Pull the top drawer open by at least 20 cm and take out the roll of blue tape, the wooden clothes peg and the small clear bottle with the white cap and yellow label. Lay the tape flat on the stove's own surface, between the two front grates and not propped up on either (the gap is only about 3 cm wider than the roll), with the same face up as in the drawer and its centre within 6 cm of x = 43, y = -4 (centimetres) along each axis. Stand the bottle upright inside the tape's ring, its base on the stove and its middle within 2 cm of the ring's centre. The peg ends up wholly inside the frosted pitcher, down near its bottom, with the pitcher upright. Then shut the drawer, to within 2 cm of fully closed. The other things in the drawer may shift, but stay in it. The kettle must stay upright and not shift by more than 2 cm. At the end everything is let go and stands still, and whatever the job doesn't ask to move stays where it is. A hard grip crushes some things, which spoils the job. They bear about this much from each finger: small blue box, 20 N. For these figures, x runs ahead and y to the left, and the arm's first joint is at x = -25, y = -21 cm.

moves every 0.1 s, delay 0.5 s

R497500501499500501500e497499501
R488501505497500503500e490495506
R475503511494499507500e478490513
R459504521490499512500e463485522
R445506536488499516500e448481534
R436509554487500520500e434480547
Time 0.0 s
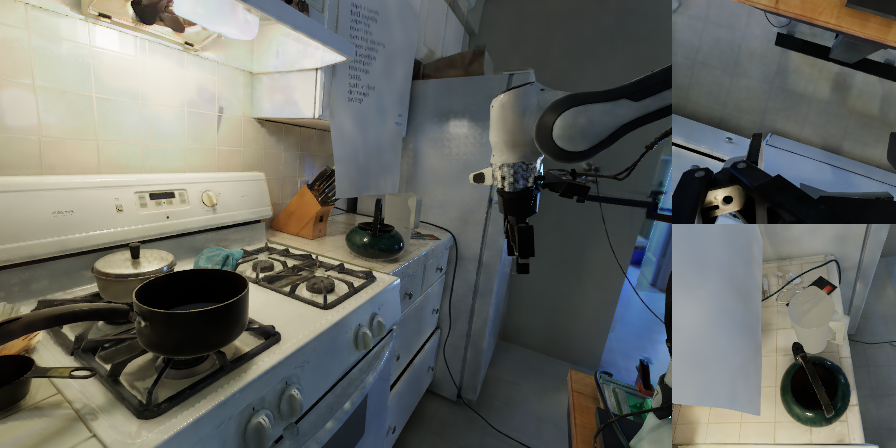C513 R599556410524597505474511404088e676458337

R430514573488501522500e424482561
R431521593491503524500e418488573
R437530612495505524500e417497584
R457526588497504516500e437502567
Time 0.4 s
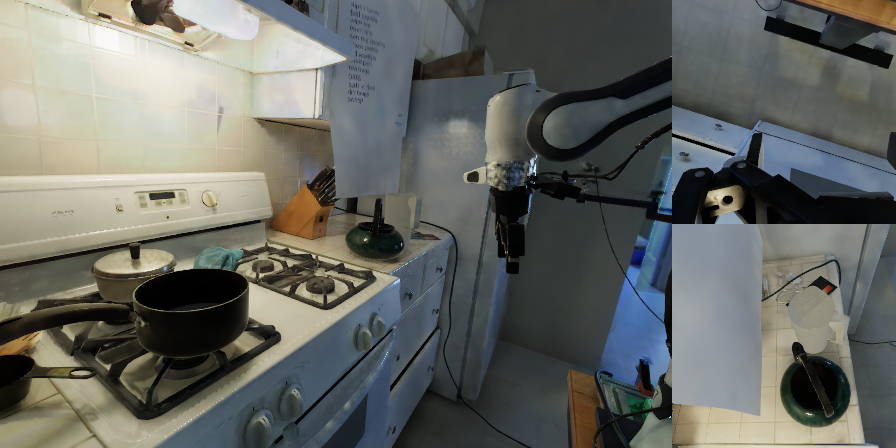C513 R592557412516599500474505404088e672456339

R466533598500506515500e440511572
R474538610504508516500e445520576
R485546629509511517500e447530583
R495538601507508511500e460526566
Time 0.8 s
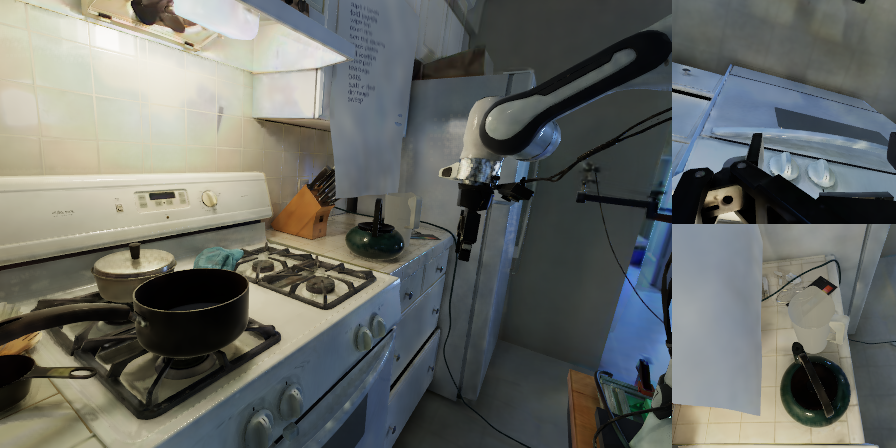C513 R573559429490599491473488405088e655452351

R509548603509509508500e464534569
R518553603511510507500e469540568
R529558608513512506500e473546569
R542563602513512503500e477550568
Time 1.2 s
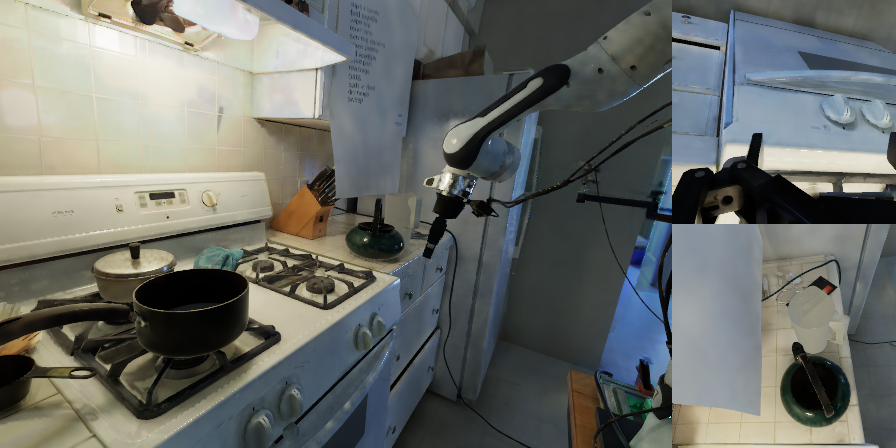C513 R563570462469595495466484407088e637455373

R545560589511510500500e482550560
R538550570509508499500e487543548
R524534550507505499500e492532533
R509516532505502500500e495520519
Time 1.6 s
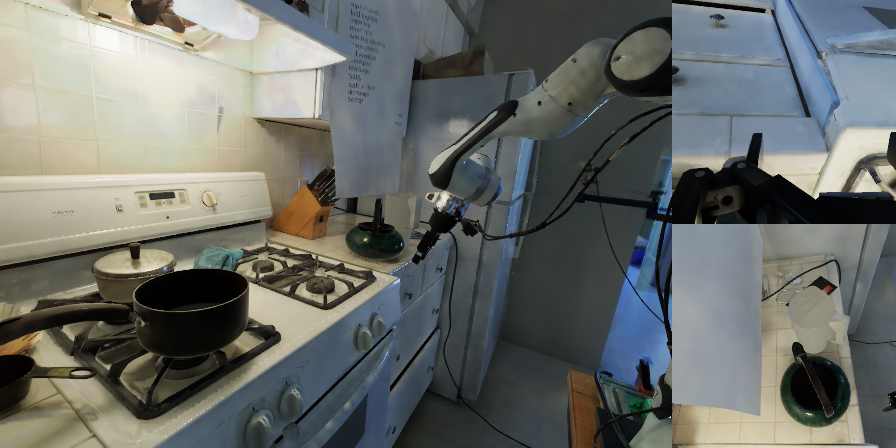C513 R567583487463593506457489410088e628462389

R500504519504500501500
R496497513503500501500
R497495509503499501500
R497496507
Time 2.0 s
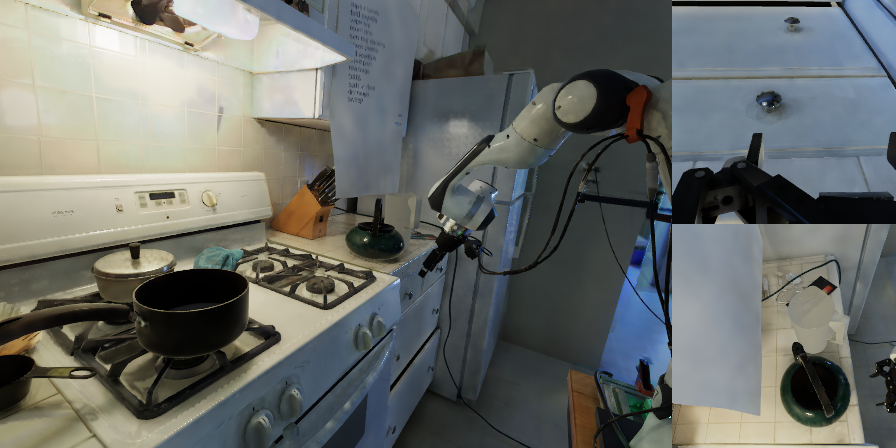C513 R583602511465591520446498416088e623474405

R498498506
R498499505
R499500503
R499501502
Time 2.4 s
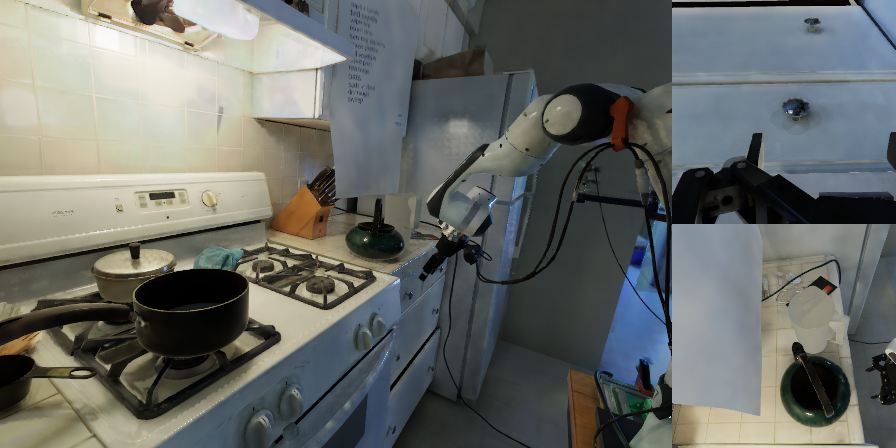C513 R583604514465591522445499416088e622478409

R499502501
R500501501
hold
hold
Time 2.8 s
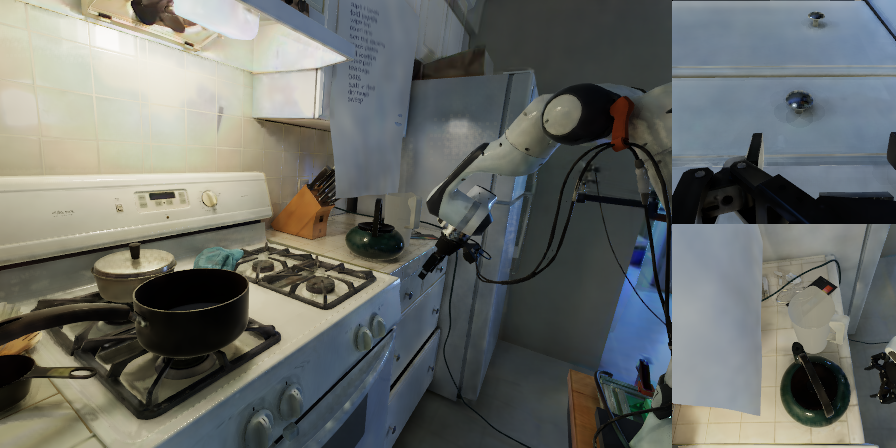C513 R583603516464590523446500416088e622478409

hold
hold
R496513504500501500466
R492527508500501500466
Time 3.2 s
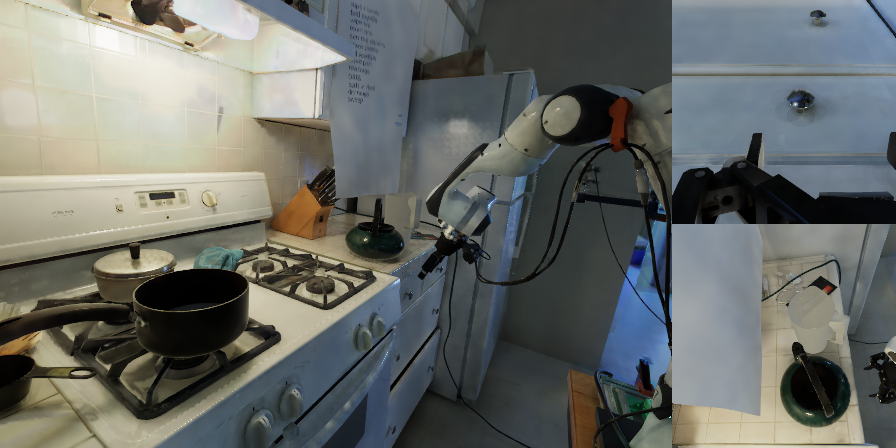C513 R583603516464590523446501416088e622478409

R491530509500500500470
R490538512500500500480
R491538514500500500490
R491534515
R493524513
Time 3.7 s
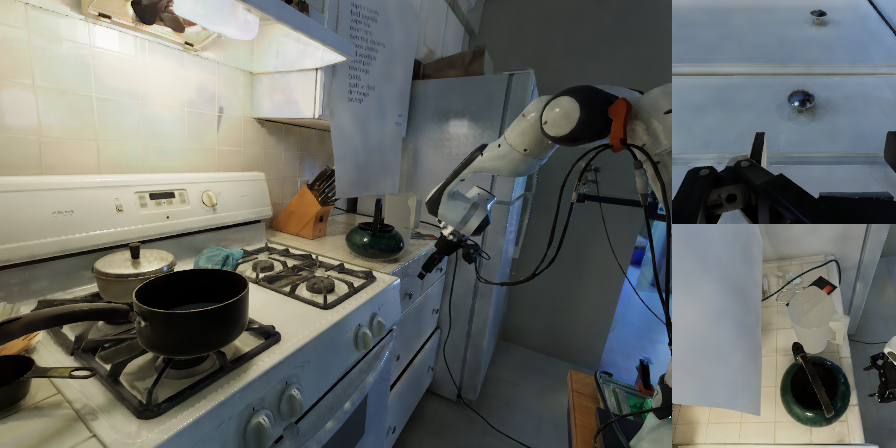C513 R582604516464590524446501416079e622479410

R493519512
R493515510
R494514509
R495513508
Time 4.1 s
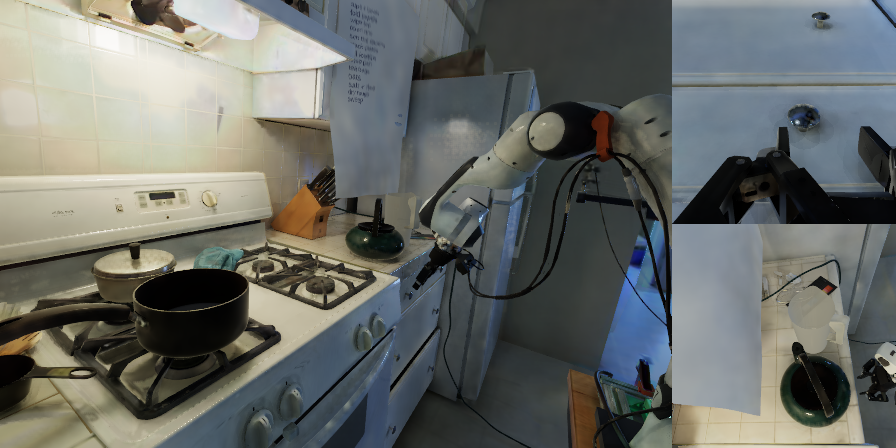C513 R579615518465591523446500416054e619486415

R496512507
R496510506
R496509506
R496509505
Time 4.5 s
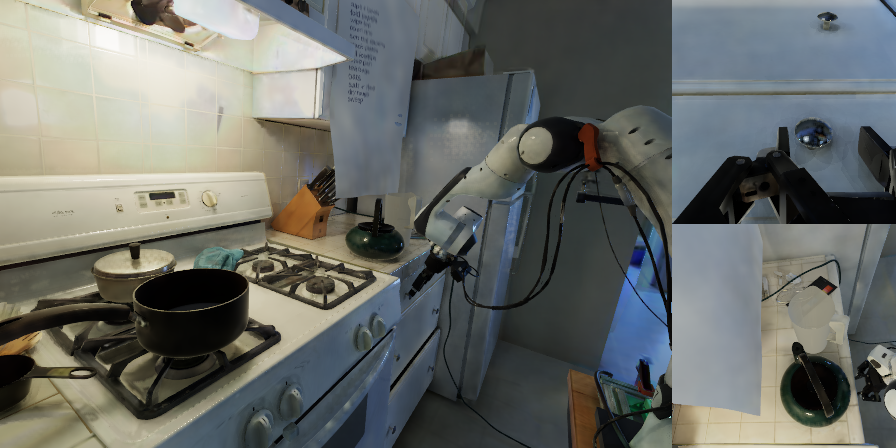C513 R578621521465591523446500416054e618492418

R496508505
R497506504
R498503503
R499501502
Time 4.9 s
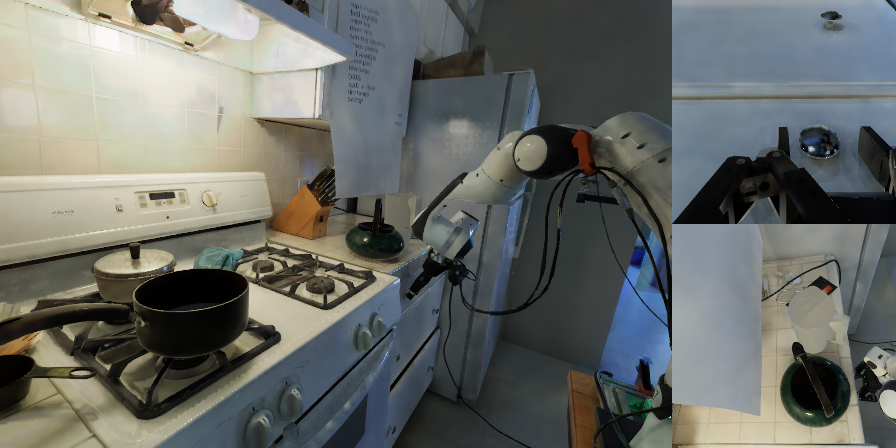C513 R576625522465591523446500416054e617495420

R499500502
hold
hold
hold
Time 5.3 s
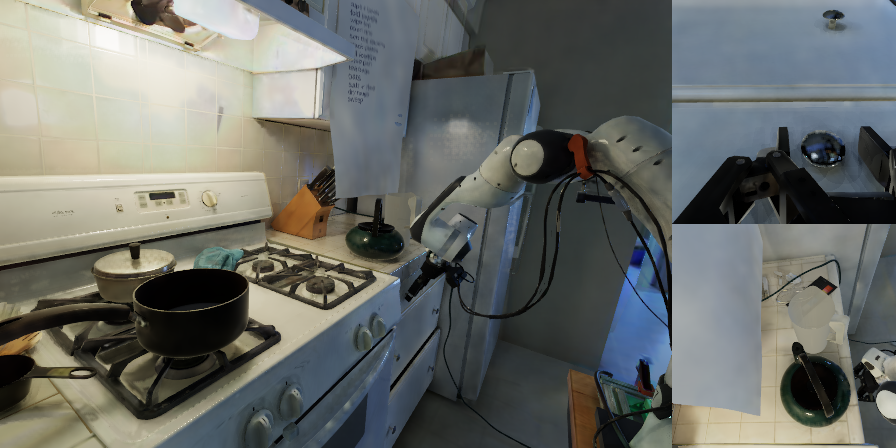C513 R576626523465591523446500416054e616497420

R500500500500500500460
R500500500500500500460
R500500500500500500460
R500500500500500500460
R500500500500500500467
R500500500500500500467
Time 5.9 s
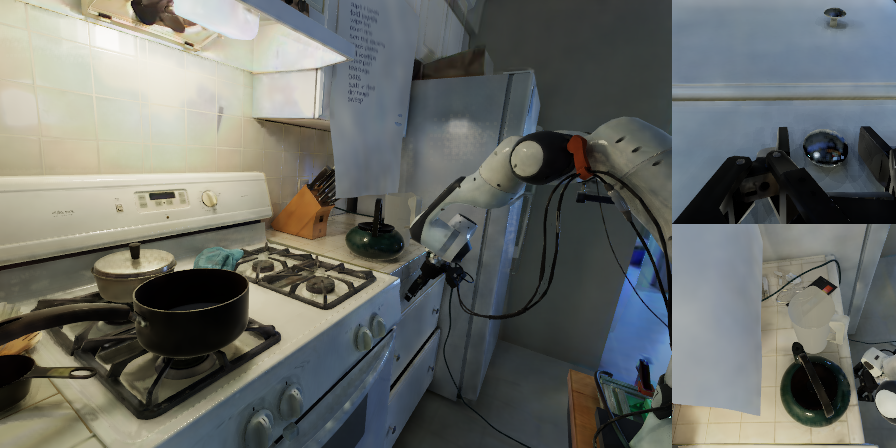C513 R575627523464590524446500416052e617498421

R500500500500500500467
hold
hold
hold
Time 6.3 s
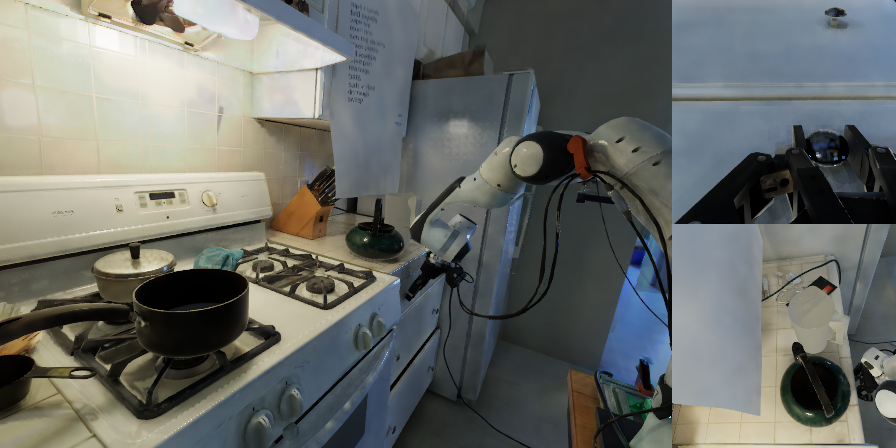C513 R576627523464590524446501416033e617498421

hold
R506500495
R513500491
R520500486
R527500481
R538500474
R548500467
R556500462498500497490
R560500458498500497490
R562500457498500497490
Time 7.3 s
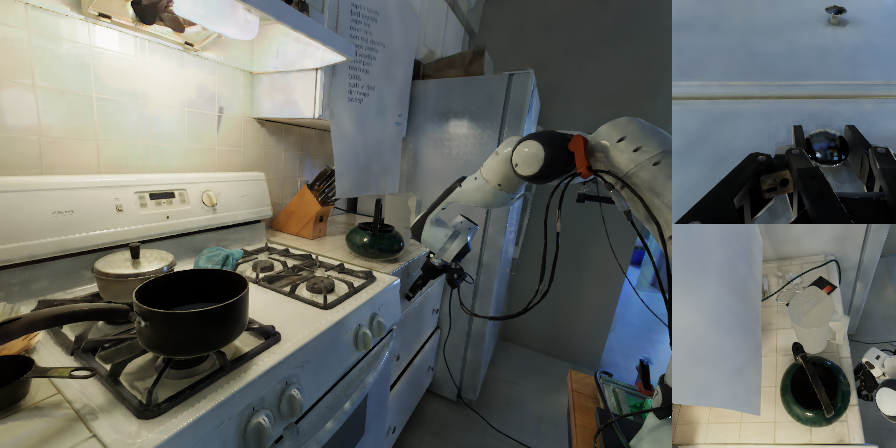C513 R576627523462589525446500416033e618497421

R563500457498500497490
R562500457498500497490
R561500458498500496490
R560500459498500496490
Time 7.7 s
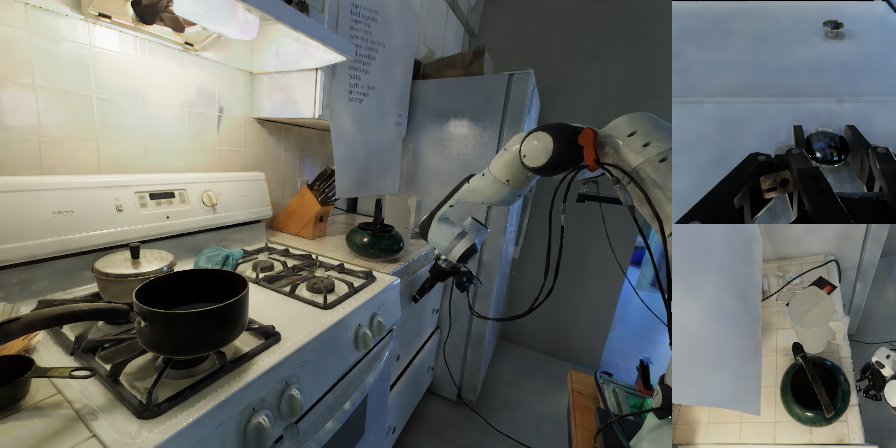C513 R582627519461589525446500416033e622493421

R559500460499501496490
R558499460499501496490
R558499460499501497490
R547499467499501496490
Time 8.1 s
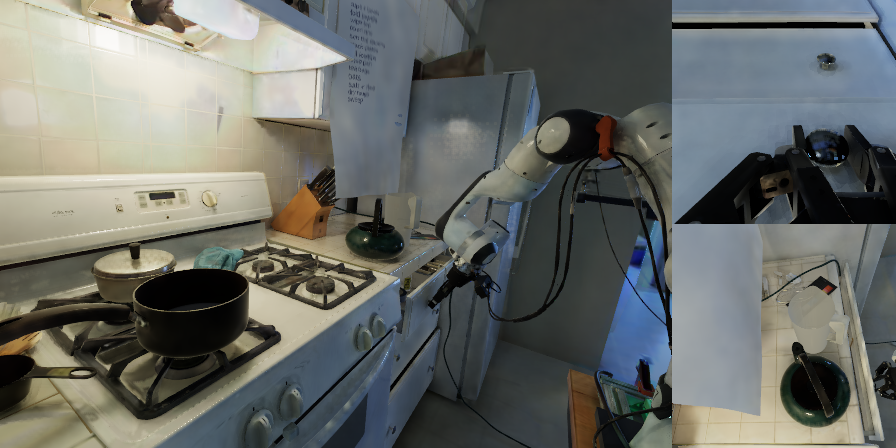C513 R596627510461589524446499416033e630487419

R544499469499501497490
R541499472499500497490
R538499473
R531499478
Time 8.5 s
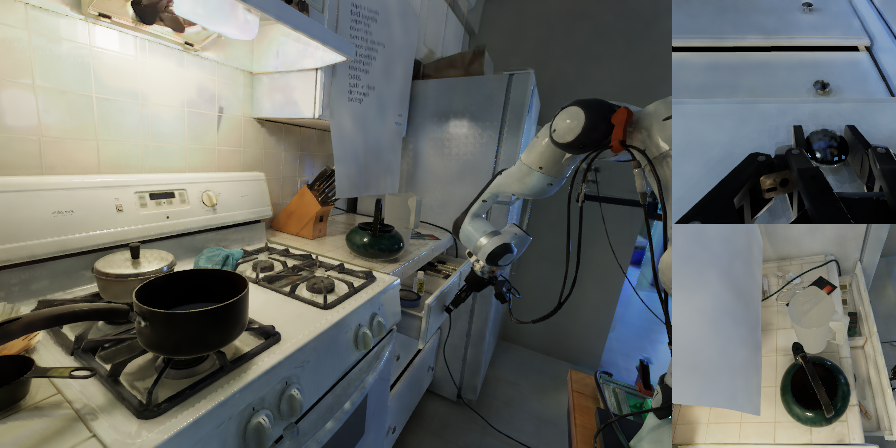C513 R606627503461589524446499416033e635483417

R530499479
R527499480
R526499481
R526499481
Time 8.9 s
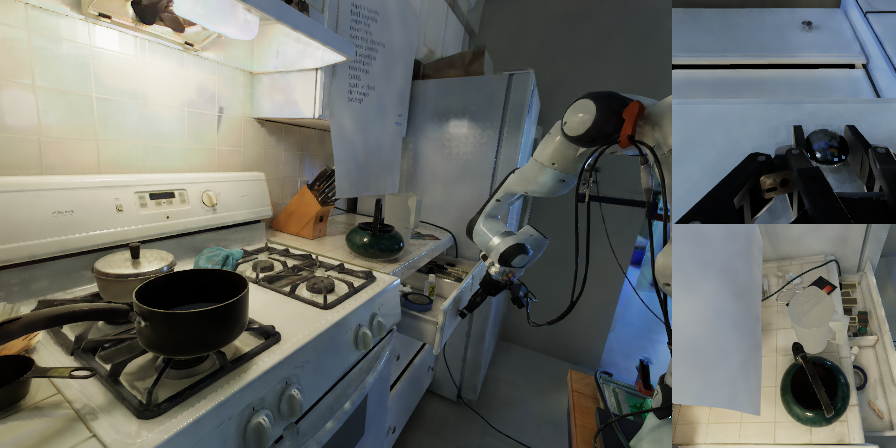C513 R616627497462589524446500416033e639479416

R525499482
R525499482
R525499482
R524499482
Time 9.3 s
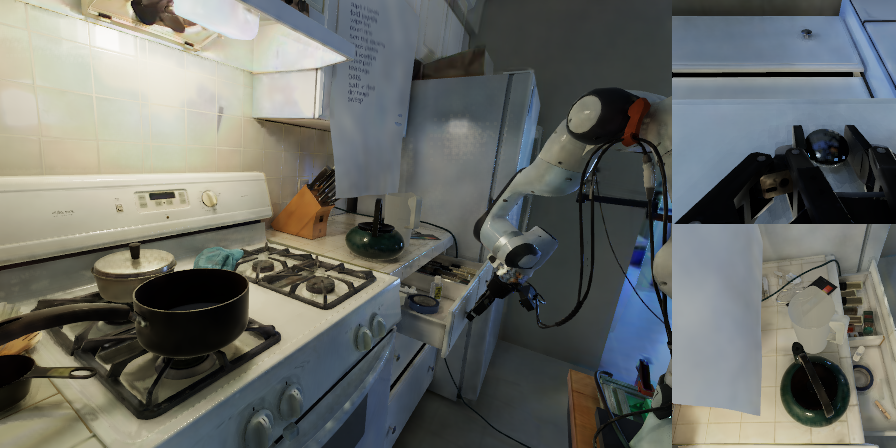C513 R620627494462589524446500416033e641478415

R521499484
R519499486
R517499487
R516499488
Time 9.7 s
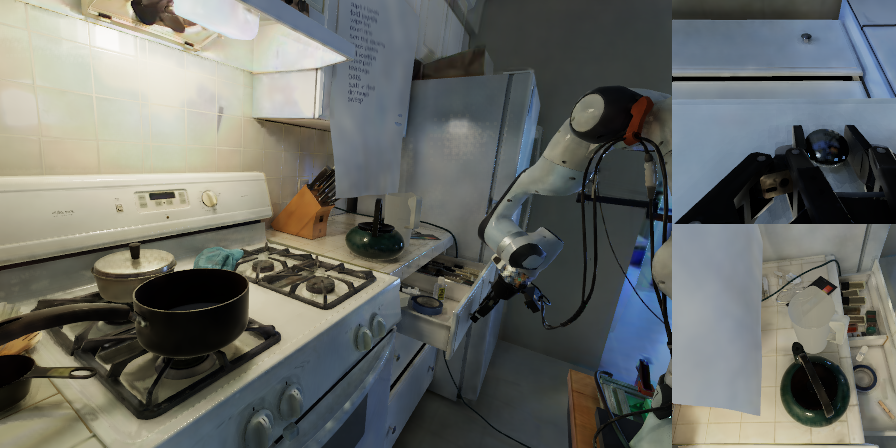C513 R622627493462589524446500416033e642477414

R515499488
R515499489
R512499490
R507498493
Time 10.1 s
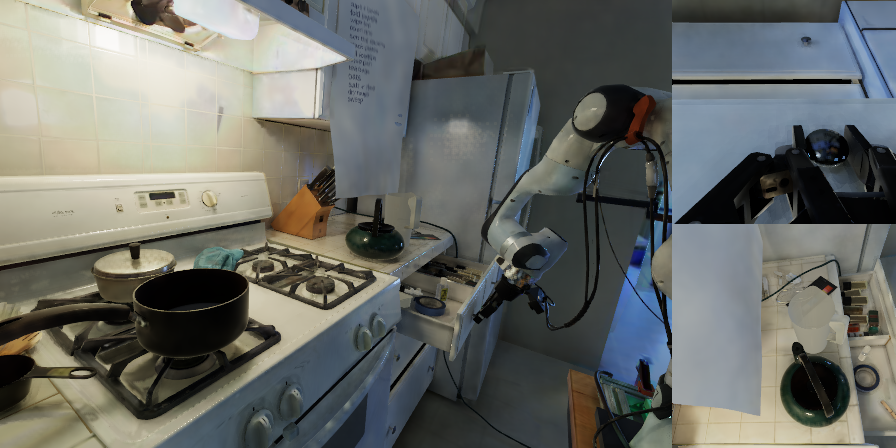C513 R624627492462589524446500416033e643477414

R502498497
R497498501
R493498503
R492498504
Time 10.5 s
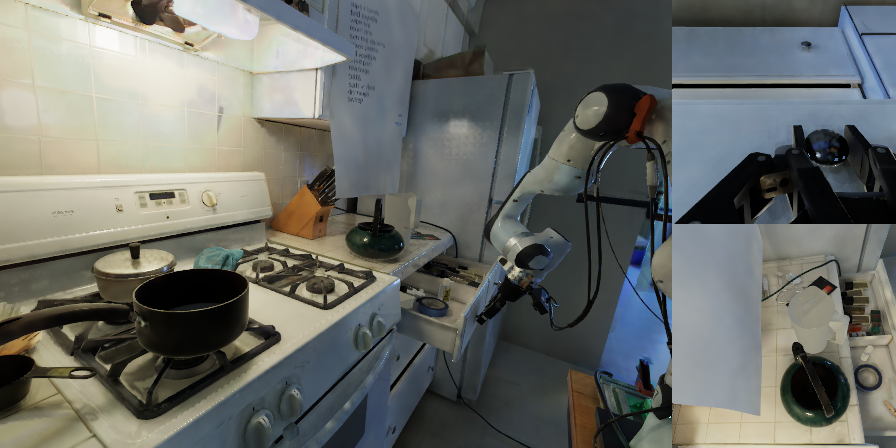C513 R628627489464590524446500416033e644476413

R492498504
R492498504
R492498504
R492498504
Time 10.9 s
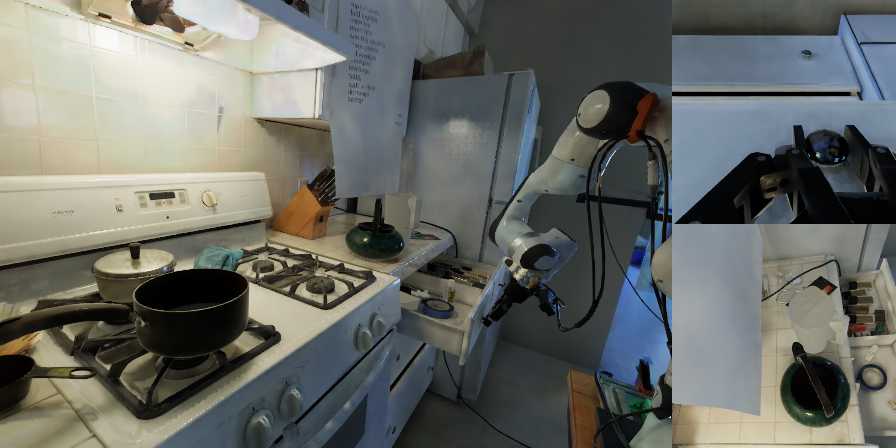C513 R630627488465590524446501416033e644475412

R492498504
R492498504
R494498503500500501514
R496498502499500500513
R498498501499500500513
R503499498499501500507
R512488494498501498500
R518475491497501496500
R521453488496501493500
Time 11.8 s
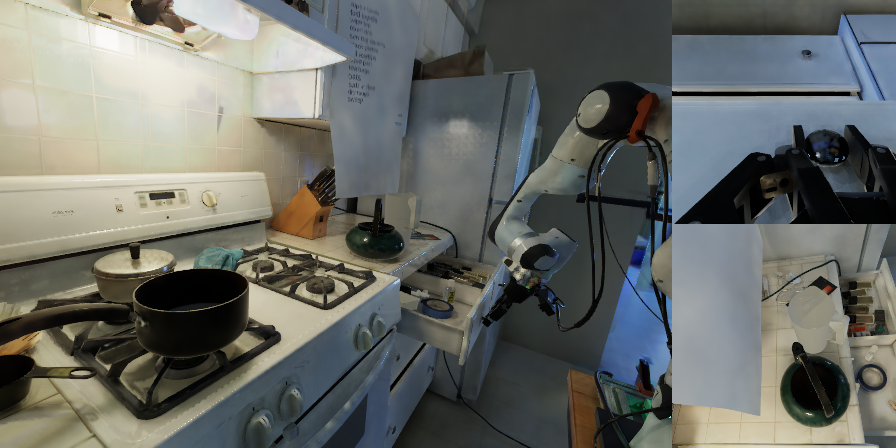C513 R629627488464590523446501416039e644475412

R523434484494502491500
R514423486493502490500
R504418489493502490500
R490436495493503491500
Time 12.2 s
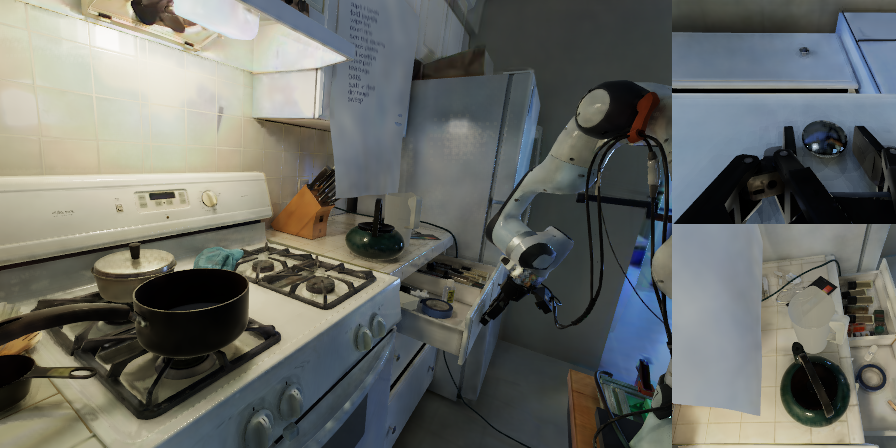C513 R628625489465591522447500415046e643474411

R480458501493503492500
R486482500494503495500
R485500508495502495500
R484509515495502494500
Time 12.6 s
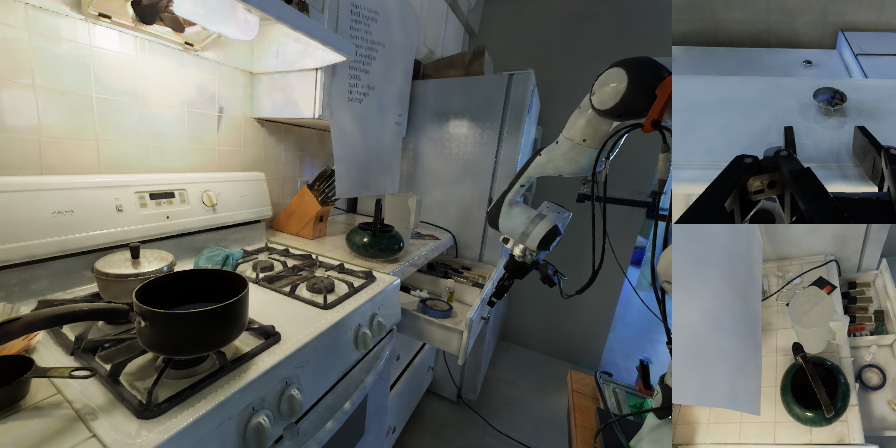C513 R632608491473595518448501415046e641466401

R480512523494502493500
R474513528494502492500
R472515531494502492500
R472517533495502492500
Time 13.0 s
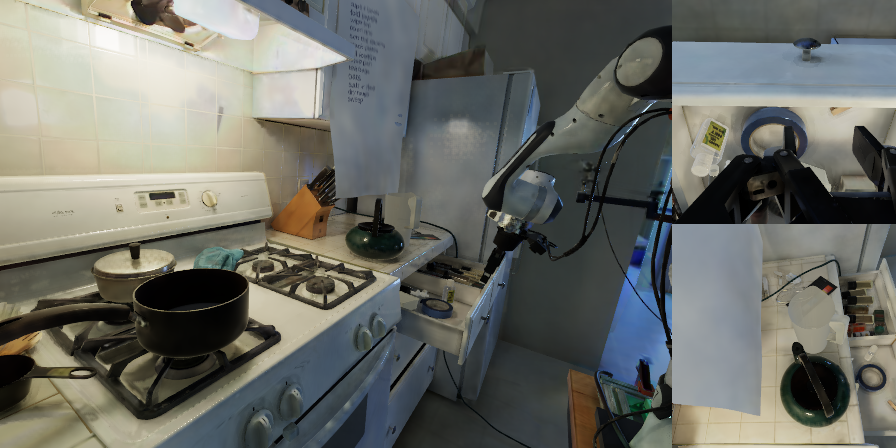C513 R623592491480597514447501415046e640460390

R474522533495502492500
R476527533494501491500
R489524526495501493500
R493528525496501493500
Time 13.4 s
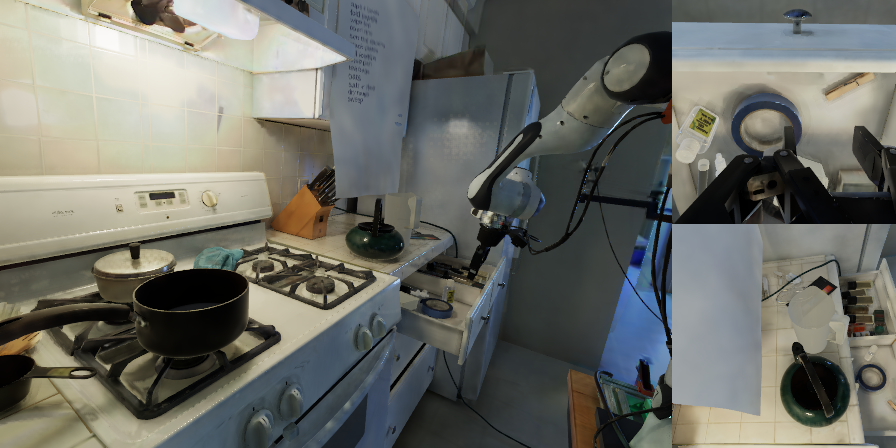C513 R613592495485598510447500415046e635462393

R497528523496501494500
R497528521496501494500
R500523517497501495500
R502522516498501495500
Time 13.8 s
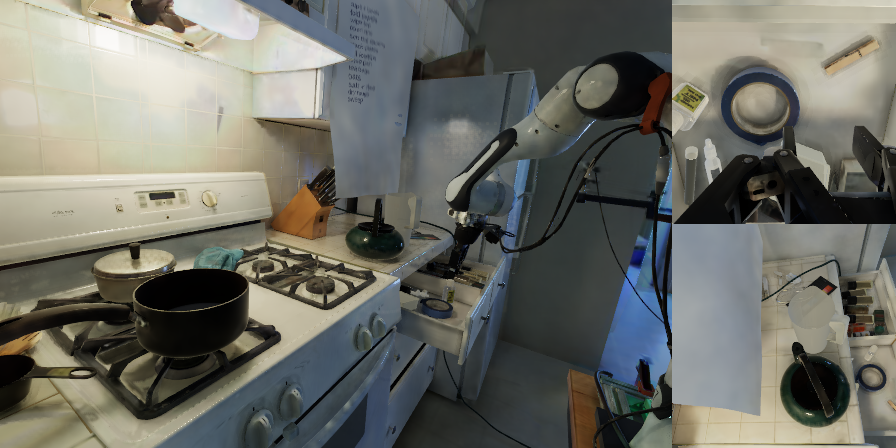C513 R599596502491599505447499415046e628468400

R504521513498501495500
R505520512498501495500
R506519511498501495500
R506518511498501496500
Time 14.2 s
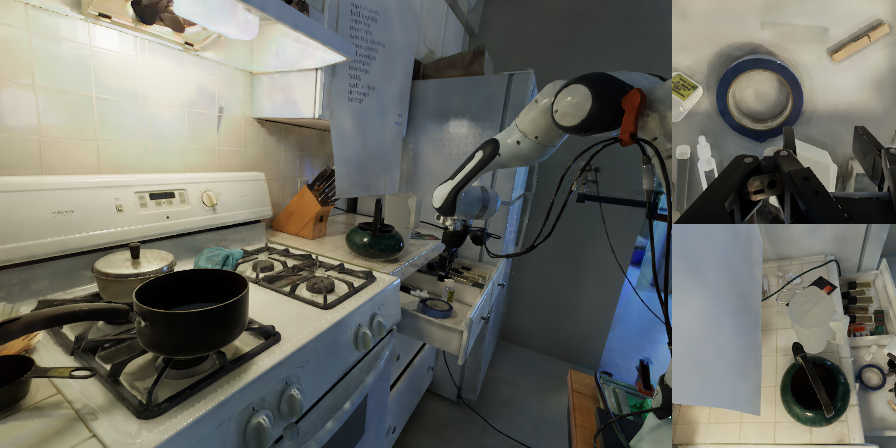C513 R595601506494600502447499415046e623474405

R507517510498501496500
R507517510498501496500
R508517509498501496500
R509515508498501496500
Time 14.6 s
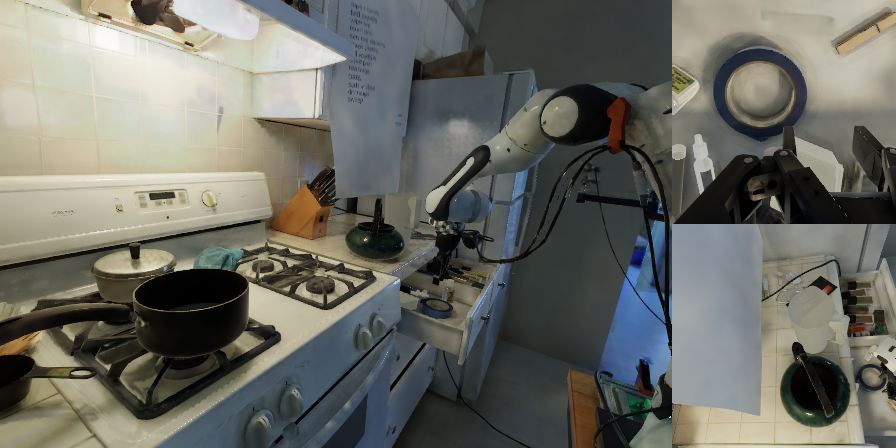C513 R593605508496600502447499415046e621478408

R510512507499501496500
R511510506499501497500
R512509505499501497500
R512508505
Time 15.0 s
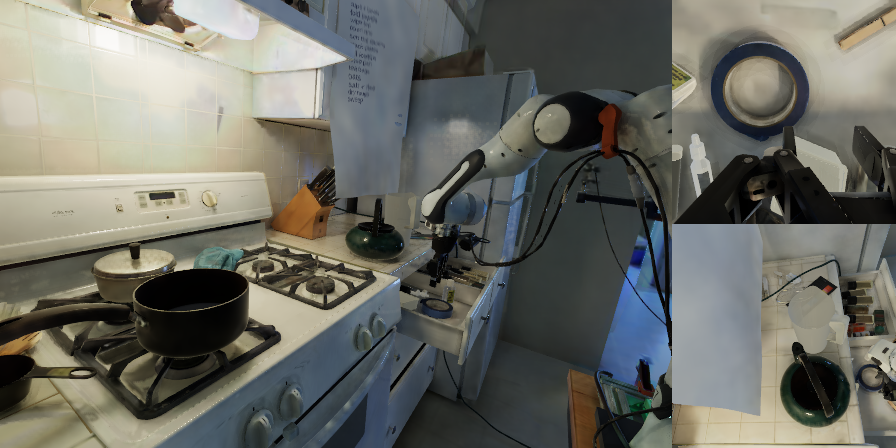C513 R591607509498600501446499416046e619480410

R512508505499501497500
R510508504
R506506503
R502504502
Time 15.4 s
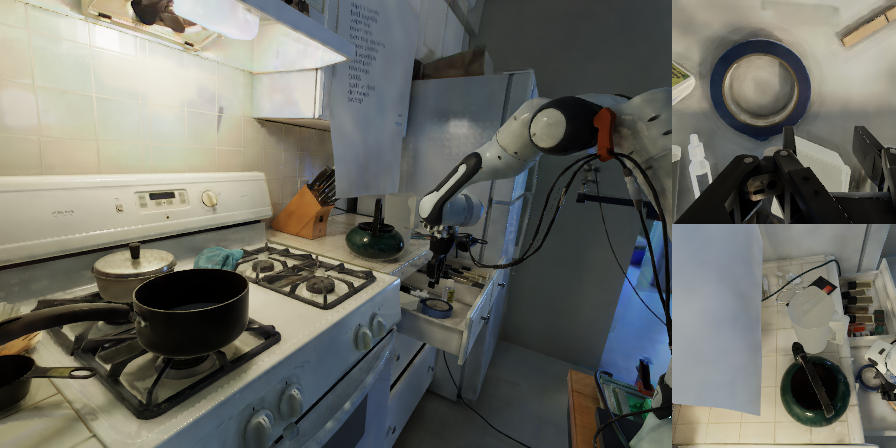C513 R591608510498600500446500416046e618482411

hold
hold
R500498499
R500498499
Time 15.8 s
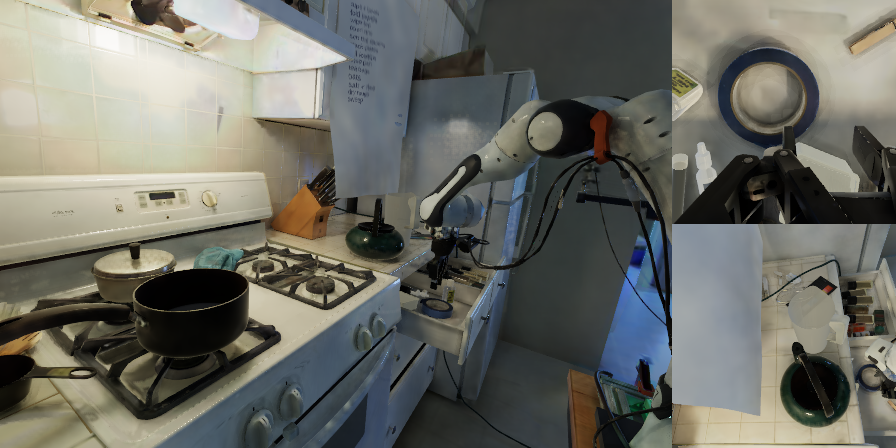C513 R594610511501600500446500416046e618483411

R501499498
R501499498
R501499498
R500499498
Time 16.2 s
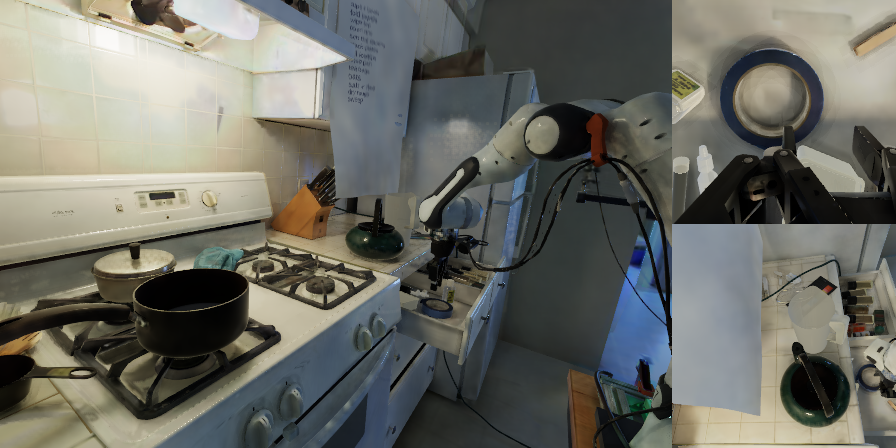C513 R593611511501600500446500416046e617484412

R500499498
R500499498
R501514496
R501529494
R501540493
R499540496
R497539499
R496534502502500503500
R495529503502500503500
R495525505502500504500
R495521506502500504500
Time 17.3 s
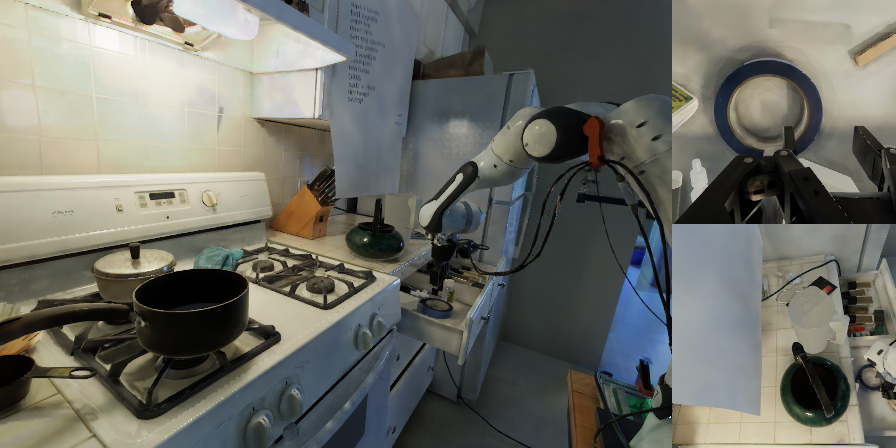C513 R595617509503600498446500416046e616486413

R494518506502500504500
R494517507502500504500
R494516508501500504500
R494516508501500504500
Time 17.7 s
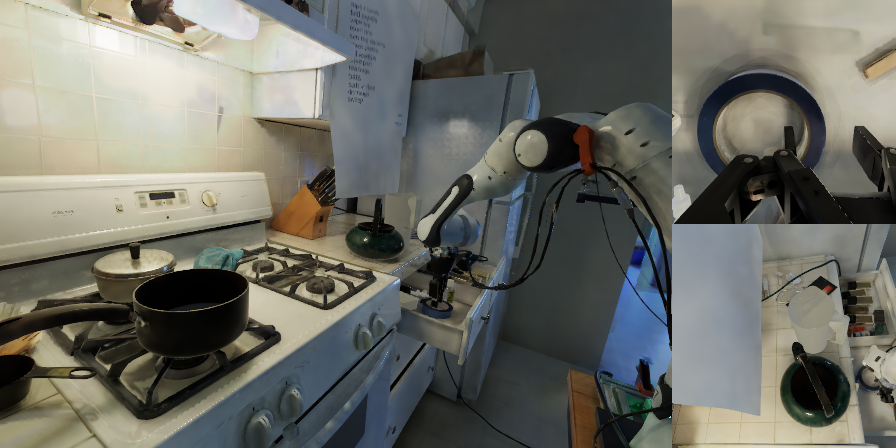C513 R595625508504600498446501416046e615490415

R494516509502499504500
R494514509502499504500
R494511508502499504500
R494508508502499504500
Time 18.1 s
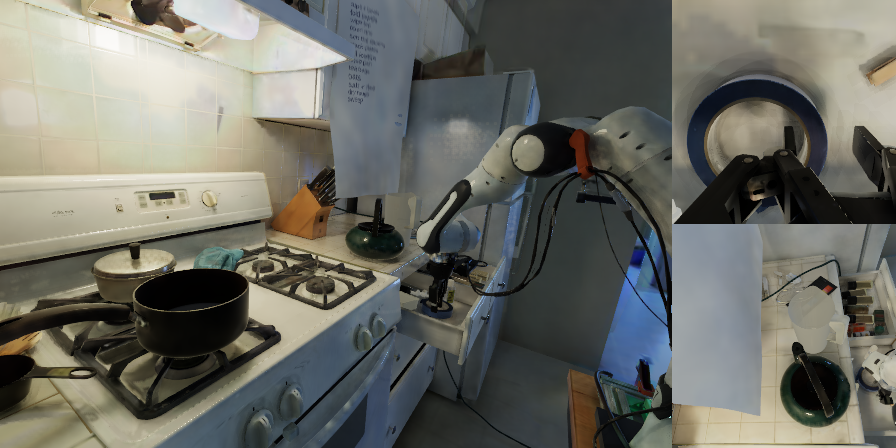C513 R595629507504600498445501416046e614492416

R494507508502499504500
R494506508502500504500
R494506508502500504500
R496506507501499503500
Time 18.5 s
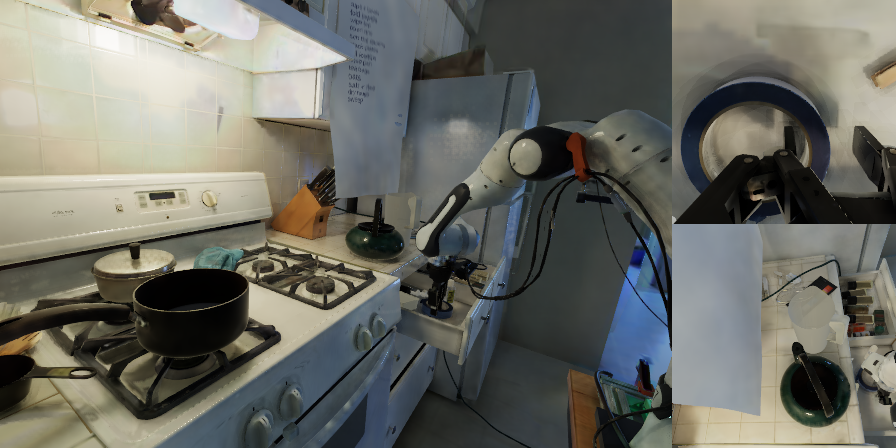C513 R595631507504600498445501416046e614494417

R498505505
R499503503
hold
hold
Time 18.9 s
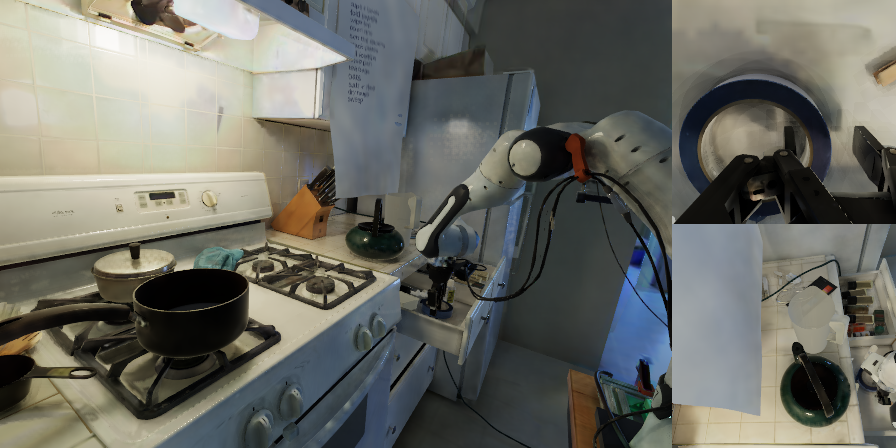C513 R595632508503600499445501416046e614495418

R499498499
R500498499
R501499498
R501499498
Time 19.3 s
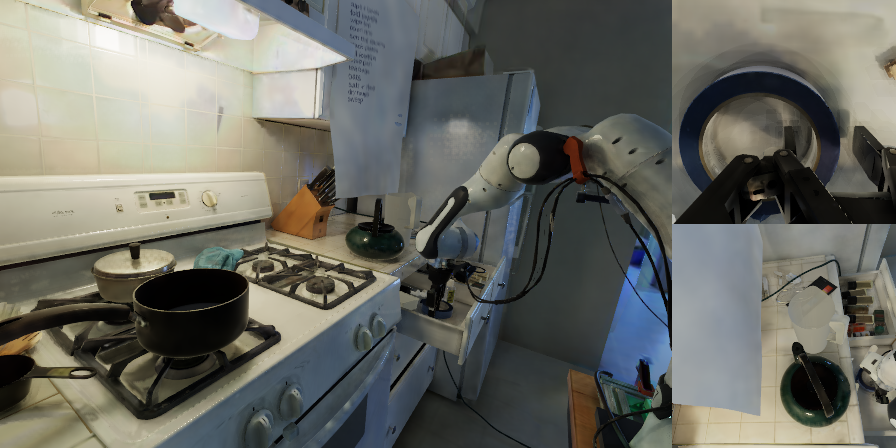C513 R594634509501600499446500416046e614496419

R501499498
R501499498
R501499498
R501499498
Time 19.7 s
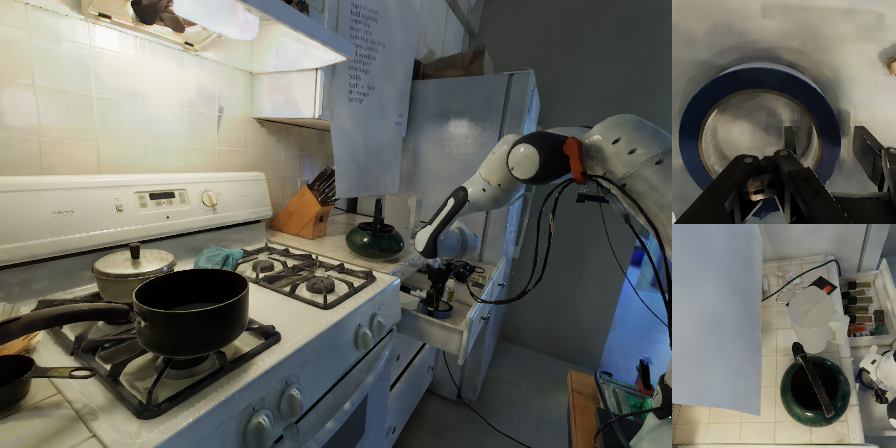C513 R594634510501600500446500416046e614496419

R501499498500500500460
R501499498500500500460
R501499498500500500460
R501499498500500500467
R501499498500500500477
R501499498500500500483
R501499498500500500483
R501499498500500500483
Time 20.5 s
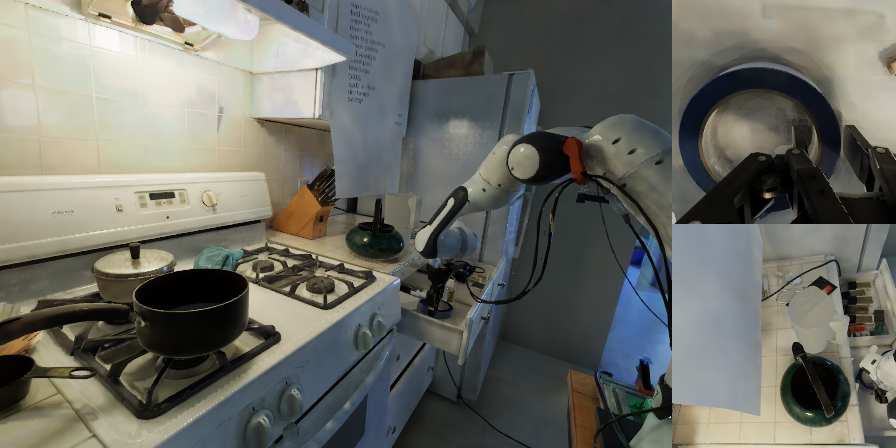C513 R594634510501600500446500416028e614496419

R501499498
hold
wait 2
R498489498
R496479496
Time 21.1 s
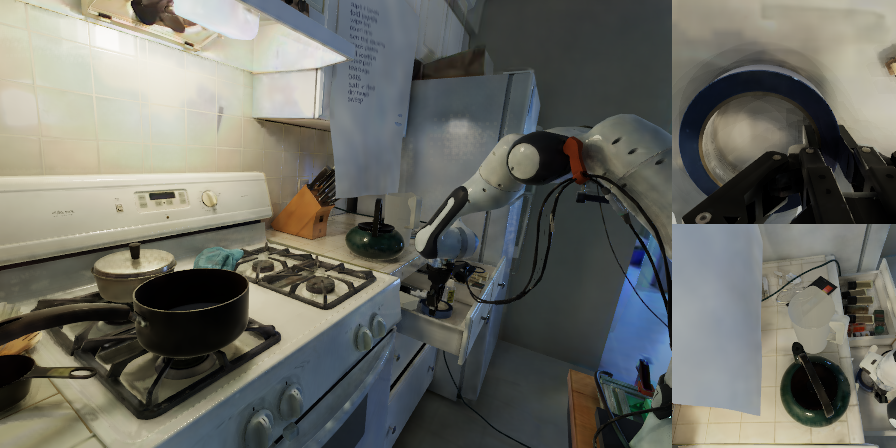C513 R594634509501600500446500416017e614496419

R492460491500498500490
R490444487500497500490
R489432481499496499490
R491426478499495499490
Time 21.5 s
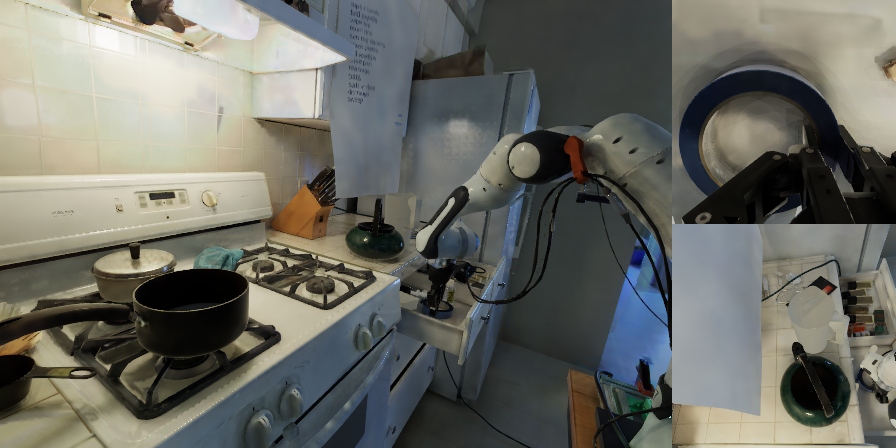C513 R594633509501600499446500416017e614495418

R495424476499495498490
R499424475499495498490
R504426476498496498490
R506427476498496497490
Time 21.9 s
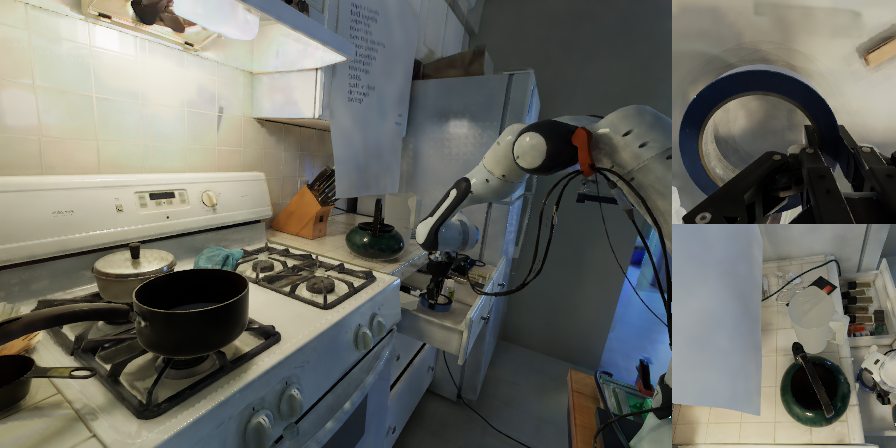C513 R591625508500600501447500415017e615490415

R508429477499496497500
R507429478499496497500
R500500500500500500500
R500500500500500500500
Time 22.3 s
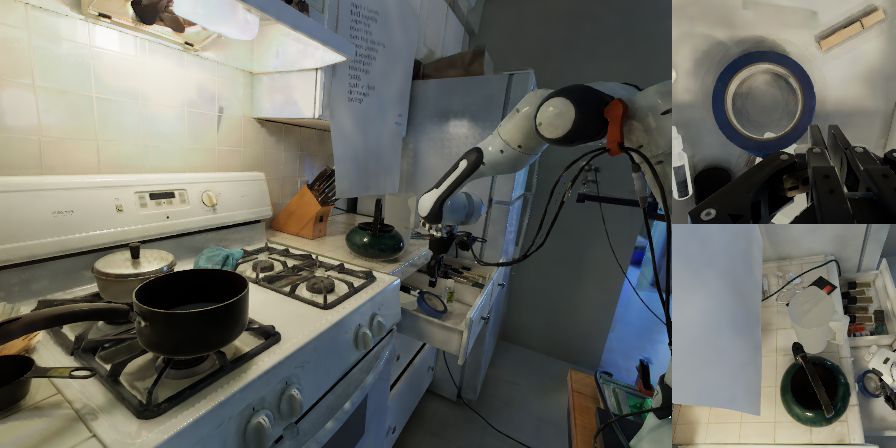C513 R587603503498600501452500412006e618476405

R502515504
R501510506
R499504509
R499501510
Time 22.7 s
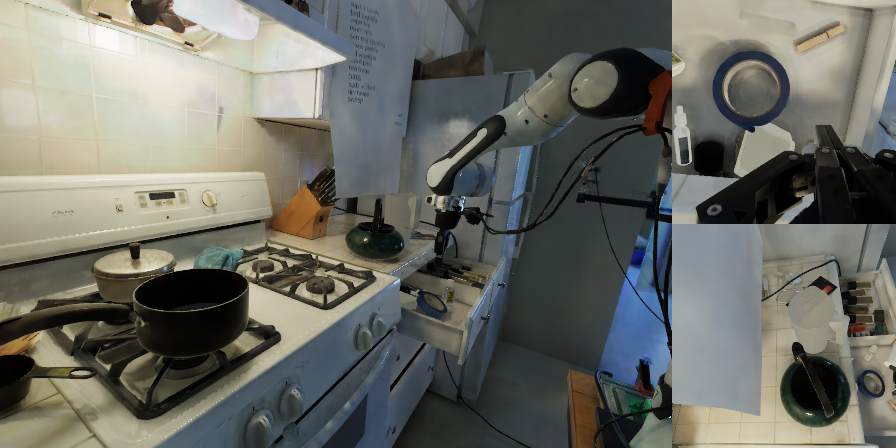C513 R587583497497600500456499410000e623467395

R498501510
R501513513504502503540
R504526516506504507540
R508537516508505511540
